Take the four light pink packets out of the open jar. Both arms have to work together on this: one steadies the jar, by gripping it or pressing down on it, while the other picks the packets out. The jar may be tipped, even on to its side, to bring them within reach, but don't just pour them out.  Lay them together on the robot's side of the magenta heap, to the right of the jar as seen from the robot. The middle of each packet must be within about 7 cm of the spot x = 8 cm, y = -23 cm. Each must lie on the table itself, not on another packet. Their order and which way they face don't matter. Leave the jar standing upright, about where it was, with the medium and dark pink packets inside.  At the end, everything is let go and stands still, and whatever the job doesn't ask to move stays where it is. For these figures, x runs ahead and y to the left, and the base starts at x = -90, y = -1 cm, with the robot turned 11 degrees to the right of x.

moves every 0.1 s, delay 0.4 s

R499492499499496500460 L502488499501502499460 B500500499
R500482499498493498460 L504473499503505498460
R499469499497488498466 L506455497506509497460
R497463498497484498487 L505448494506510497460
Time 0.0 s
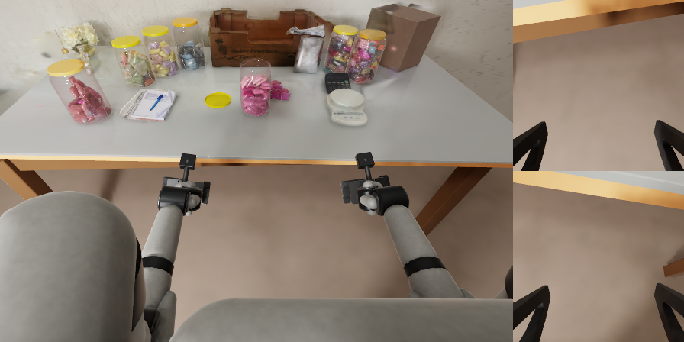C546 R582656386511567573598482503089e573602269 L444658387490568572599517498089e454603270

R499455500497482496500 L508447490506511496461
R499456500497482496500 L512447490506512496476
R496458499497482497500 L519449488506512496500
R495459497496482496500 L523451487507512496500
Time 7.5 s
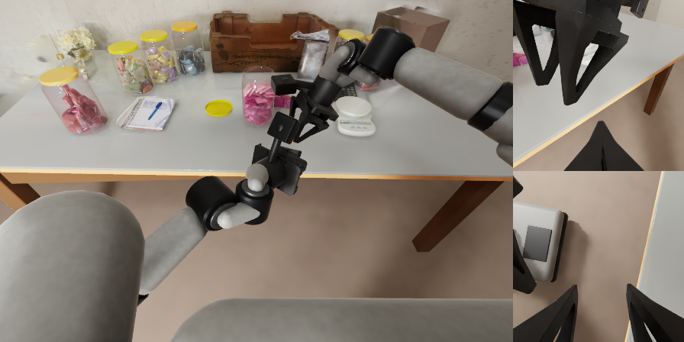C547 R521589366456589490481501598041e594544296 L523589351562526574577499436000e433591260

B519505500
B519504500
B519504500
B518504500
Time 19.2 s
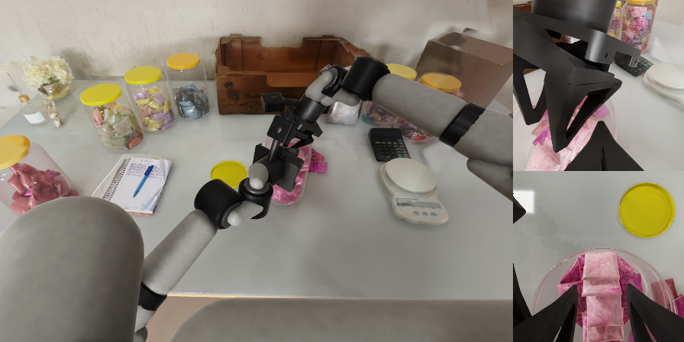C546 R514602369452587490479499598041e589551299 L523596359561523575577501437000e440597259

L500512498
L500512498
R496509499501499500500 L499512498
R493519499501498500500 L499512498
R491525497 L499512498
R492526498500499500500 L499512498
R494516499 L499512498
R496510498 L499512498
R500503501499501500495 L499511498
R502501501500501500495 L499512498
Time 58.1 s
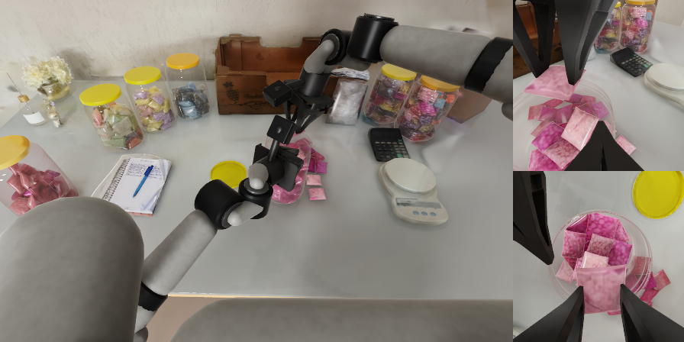C546 R523590372477597493448494585029e586529300 L523596359562523575577500437000e440598259

R529516508498512503500 L499511497
R531523508498513502500 L499511497
R527527507498513503500 L499511497
R526530507497513503500 L499511497
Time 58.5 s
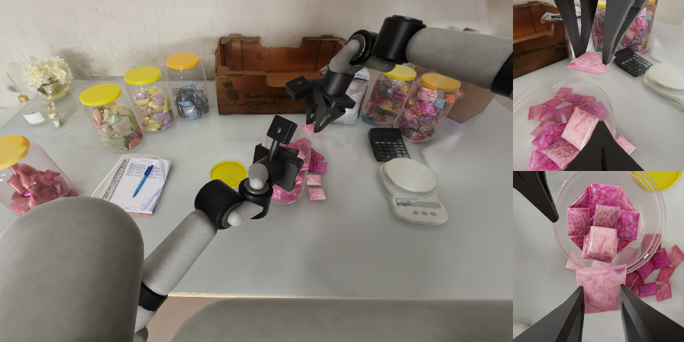C546 R534591374472596494462495592029e591529297 L523596359562523575577500437000e440598259

R524534506497511502500 L499511497
R519537505498510502500 L499511497
R515540503499509502500 L499511497
R511541502499508502500 L499511497
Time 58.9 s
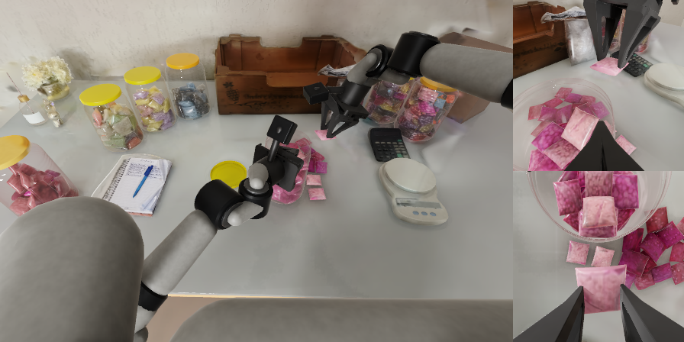C546 R544599377468595496477496597029e594533296 L523596359562523575577500437000e440598259

R510541502498508502500 L499511497
R509540503498507501500 L499511497
R507541502499505501500 L499511497
R505540501500504501500 L499511497
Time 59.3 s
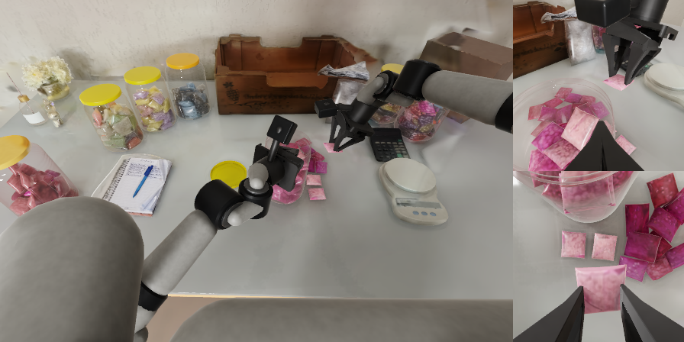C546 R551612379465593498490499600029e595539296 L523596359562523575577500437000e440598259

R503536500500503501500 L499511497
R501523499 L499511497
R500519500 L499511497
R500518501 L499511497
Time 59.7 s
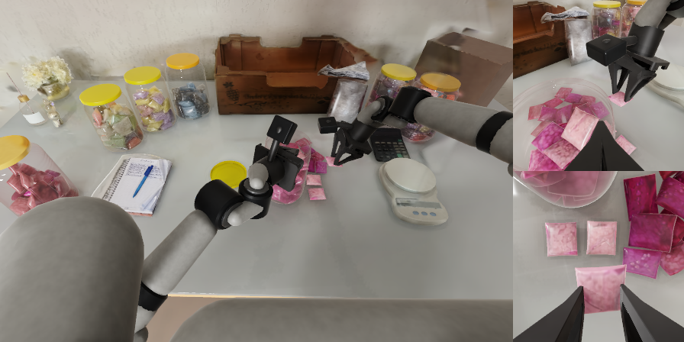C546 R555626380463593499500501600029e592547297 L523596359562523575577500437000e440598259

R500520500 L499511497
R499519498 L499511497
R499515499500501501500 L499511497
R500509500 L499511497
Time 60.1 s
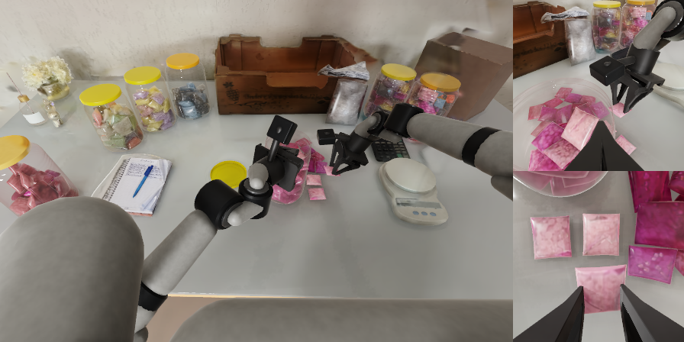C546 R555634380462593500502501600029e590552298 L523596359562523575577500437000e440598259

R500509500 L499511497
R500510500 L499511497
R500512499 L499511497
R500511499 L499511497
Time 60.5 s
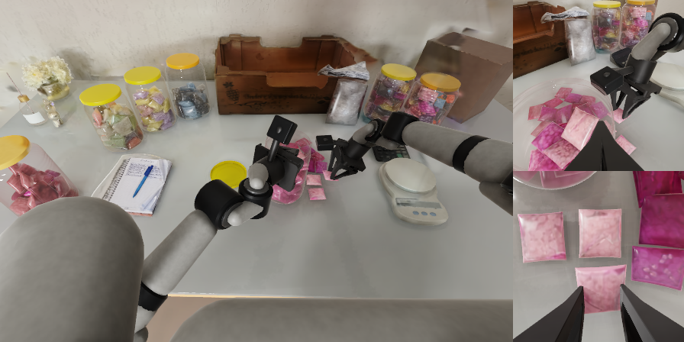C546 R555639380462592500503501600029e588554298 L523596359562523575577500437000e440598259

R501509499500500500518 L499511497
R500507500500500500518 L499511497
R499505499501499500512 L499511497
R499505498 L499511497
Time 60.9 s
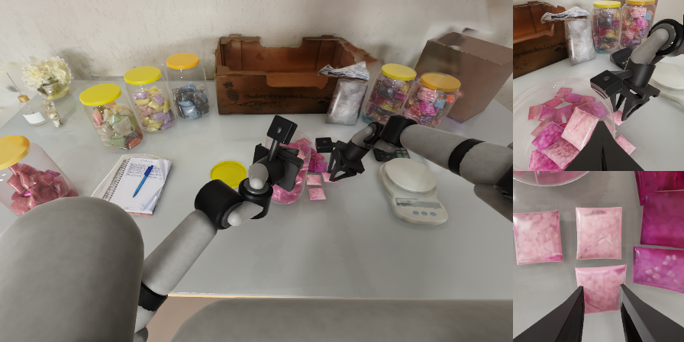C546 R555642380462592500503501600029e587556299 L523596359562523575577500437000e440598259

R500505498 L499511497
R501505498 L499511497
R501504499 L499511497
R501503499 L499511497
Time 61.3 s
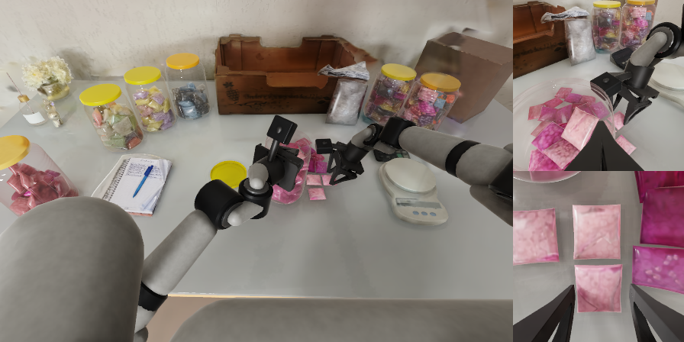C546 R555643381462592500503501600046e586556299 L523596359562523575577500437000e440598259

L499511497
L499511497
L499511497
R501490499 L499511497
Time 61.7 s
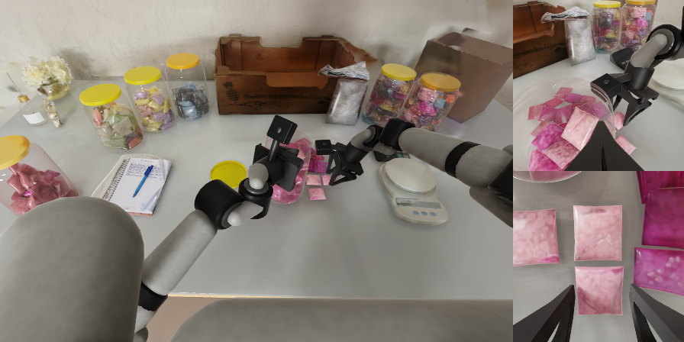C546 R555643380461592500502501600046e586557299 L523596359562523575577500437000e440598259

R501478499 L499511497
R500459500500500497500 L499511497
R497443504501499495500 L499511497
R492437503502497493500 L499511497
R491439500502496492500 L499511497
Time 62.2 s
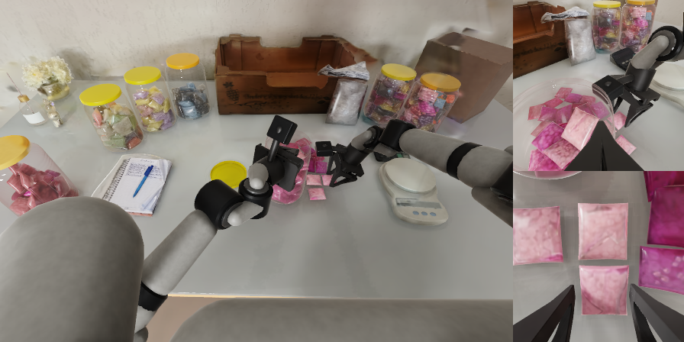C546 R555643379462592499502501600046e587555299 L523596359562523575577500437000e440598259

R490442497501496491500 L499511497
R489441498501496490500 L499511497
R482443496501495488496 L499511497
R474446494502494487500 L499511497
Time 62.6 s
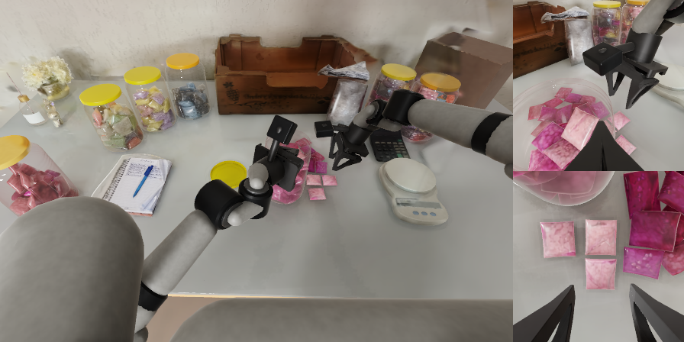C546 R553624380469595501500499600046e592544297 L523596359562523575577500437000e440598259

R468459493502494487500 L499511497
R464470492501493488500 L499511497
R468480491501494489500 L499511497
R466489489501494489500 L499512497
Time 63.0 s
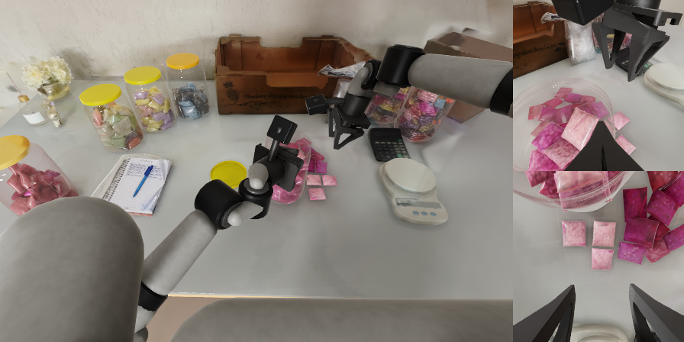C546 R549603378483599500494499600044e591531297 L523596359562523575577500437000e440598259

R463493489501494488500 L499511497
R463495490501495489500 L499511497
R471505493501496492500 L499511497
R484513496501498494500 L499511497
